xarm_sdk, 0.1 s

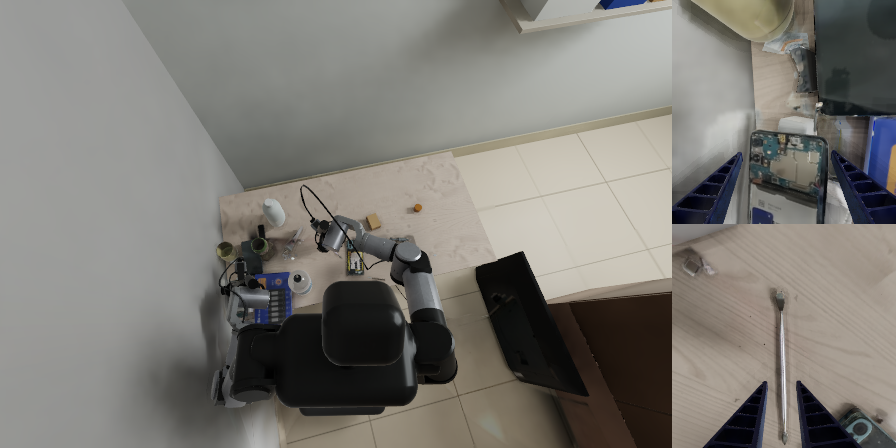R 410 41 40, 17 17 -97, 69 -73 0, 27. L 233 423 50, 32 41 -85, 15 -91 -38, 81. Camera 65 31 1279, 33 -2 -94, -2 -100 1
right.set_servo_cartesian([410.1, 40.9, 39.7, -179.7, -14.2, 43.2])
right.set_gripper_position(221)
left.set_servo_cartesian([233.2, 423.2, 49.6, -156.1, -20.8, 0.4])
left.set_gripper_position(667)

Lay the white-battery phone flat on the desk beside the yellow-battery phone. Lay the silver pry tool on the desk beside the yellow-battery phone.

right.set_servo_cartesian([411.2, 40.8, 34.6, -179.6, -14.1, 43.2])
right.set_gripper_position(215)
left.set_servo_cartesian([233.2, 425.0, 44.5, -156.6, -20.7, 1.0])
left.set_gripper_position(659)
